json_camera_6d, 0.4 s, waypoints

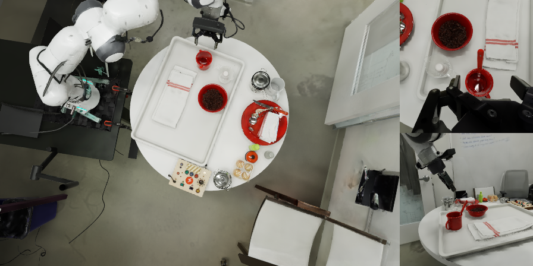R 28 -425 1183, -11 59 80, -97 -25 4, 84. Camera 1351, 0 -11 -99
{"arm": {"position": [0.028, -0.425, 1.183], "rotation": [-0.222, 0.771, -0.596, -0.968, -0.245, 0.044], "gripper": 0.084}}

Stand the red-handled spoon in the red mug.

{"arm": {"position": [0.020, -0.423, 1.180], "rotation": [-0.197, 0.780, -0.594, -0.973, -0.229, 0.021], "gripper": 0.084}}
